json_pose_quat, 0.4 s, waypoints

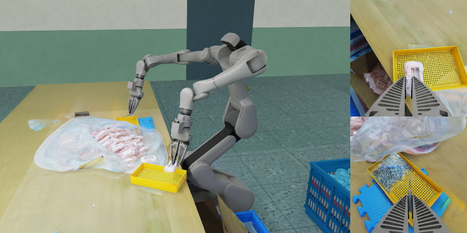R 538 -404 103, 36 29 -89, 65 -76 1, 8. L 494 396 96, 29 24 -93, 69 -72 3, 15. Camera 964 1688 839, -32 -88 -34, -94 34 0
{"right": {"position": [0.538, -0.404, 0.103], "rotation": [0.077, -0.910, -0.338, -0.226], "gripper": 0.008}, "left": {"position": [0.494, 0.396, 0.096], "rotation": [0.055, -0.909, -0.371, -0.182], "gripper": 0.015}}

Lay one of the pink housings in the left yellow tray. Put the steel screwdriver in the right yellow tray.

{"right": {"position": [0.549, -0.420, 0.045], "rotation": [0.082, -0.912, -0.328, -0.230], "gripper": 0.004}, "left": {"position": [0.492, 0.419, 0.043], "rotation": [0.066, -0.899, -0.394, -0.179], "gripper": 0.011}}
